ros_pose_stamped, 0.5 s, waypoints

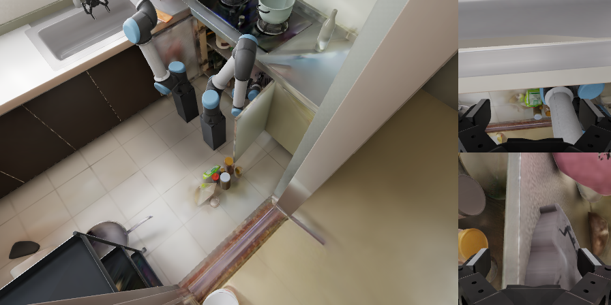R 468 -203 2, 75 51 -42, 49 0 87, 85. L -247 527 496, 5 -46 -89, 100 -4 8, 85. Camera -623 -1073 1486, 30 33 -89, 75 -66 0
right_pose: {position: {x: 0.4677, y: -0.2028, z: 0.0015}, orientation: {x: 0.496, y: 0.683, z: 0.506, w: 0.180}}
right_gripper: {position: 0.0849}
left_pose: {position: {x: -0.2467, y: 0.5269, z: 0.4959}, orientation: {x: 0.706, y: 0.668, z: -0.142, w: 0.188}}
left_gripper: {position: 0.0850}

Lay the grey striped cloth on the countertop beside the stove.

right_pose: {position: {x: 0.4587, y: -0.2027, z: -0.0129}, orientation: {x: 0.496, y: 0.683, z: 0.505, w: 0.181}}
left_pose: {position: {x: -0.2466, y: 0.5269, z: 0.4962}, orientation: {x: 0.706, y: 0.668, z: -0.142, w: 0.188}}
